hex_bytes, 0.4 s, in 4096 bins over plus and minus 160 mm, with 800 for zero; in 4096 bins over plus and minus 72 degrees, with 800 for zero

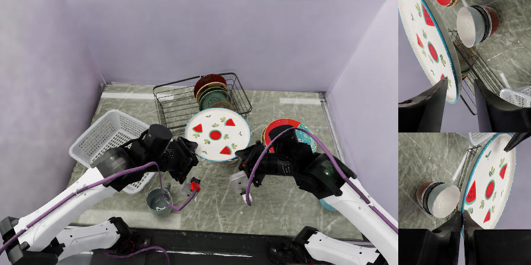R 110 612 326, -73 60 32, -42 -77 49, 4. L -26 621 346, 73 60 33, -47 79 -40, 40. Camera 903, -1 83 55, 100 1 0

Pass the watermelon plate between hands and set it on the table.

800800800800800800FFF80D7FA7FF7FE8007FB907
